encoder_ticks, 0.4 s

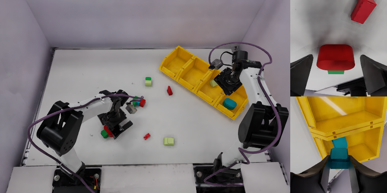R joints -10 97 82 -55 -2 -49, 358 -386 141, 35 -2 -94, 60 -76 24, 31. L joints -34 99 58 -49 0 16, 215 177 22, -1 0 -100, -76 -65 0, 90. Camera -149 25 952, 51 -2 -86, -2 -100 1
1936,3152,2976,1427,2026,1488,31,1662,3176,2707,1490,2050,2234,90

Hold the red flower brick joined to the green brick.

1804,3162,2959,1538,2039,1365,0,1662,3176,2707,1490,2050,2234,90
